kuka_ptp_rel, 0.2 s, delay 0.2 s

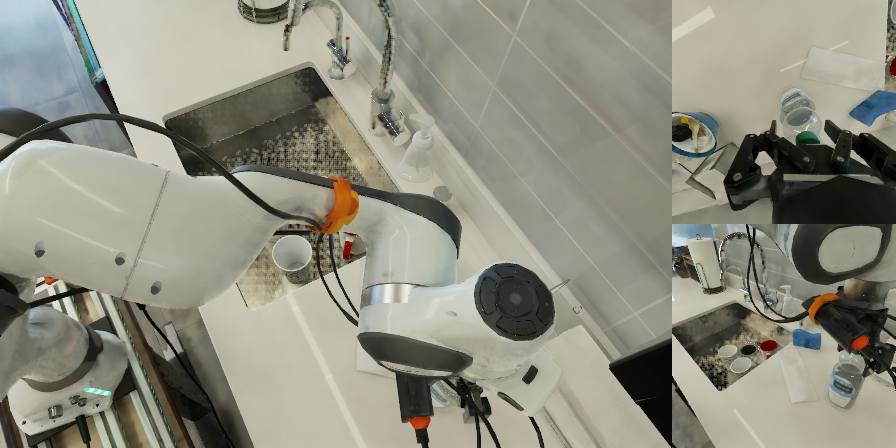R joints -27 19 -11 -100 5 123 -11, 540 -391 168, 8 -4 -100, 44 90 0, 85. Camera 314 -414 895, 24 40 -88, 86 -52 0

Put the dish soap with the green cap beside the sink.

PTP_REL {A1 -0.04, A2 0.00, A3 -0.01, A4 0.05, A5 -0.04, A6 0.07, A7 -0.01}
GRIP(25.3)
